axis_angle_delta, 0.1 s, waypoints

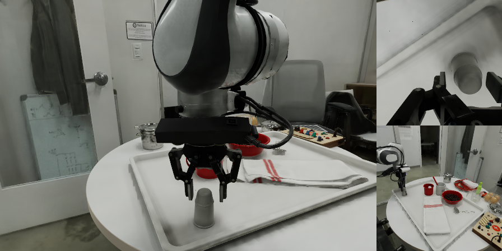R 431 291 67, -2 -2 -100, 64 77 -3, 54. Camera 117 497 310, 85 -46 -26, -48 -87 -3

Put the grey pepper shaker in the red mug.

position: 0.6 0.4 -0.2; rotation: 0.69 -0.72 -0.09 1.2; gripper: 1.3
